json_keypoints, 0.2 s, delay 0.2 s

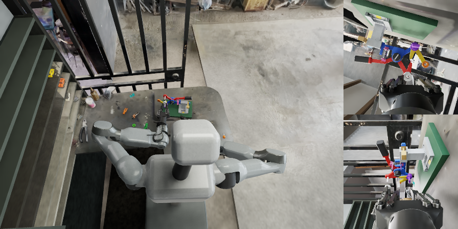R 455 -44 99, 72 70 0, 0 -1 -100, 32. L 529 73 167, 99 -11 -12, 7 96 -28, 24. Camera -184 39 1283, 49 -1 -87, -2 -100 0
{"right": {"points": [368.6, -128.0, 99.7, 454.4, -44.1, 125.0, 454.6, -44.5, 73.5]}, "left": {"points": [410.3, 86.1, 181.4, 530.3, 94.7, 161.1, 527.3, 52.3, 173.7]}}

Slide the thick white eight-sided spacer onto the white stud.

{"right": {"points": [368.5, -128.0, 99.8, 454.5, -44.2, 125.3, 454.6, -44.6, 73.4]}, "left": {"points": [417.2, 87.2, 176.6, 537.0, 84.9, 164.5, 535.5, 65.8, 170.2]}}
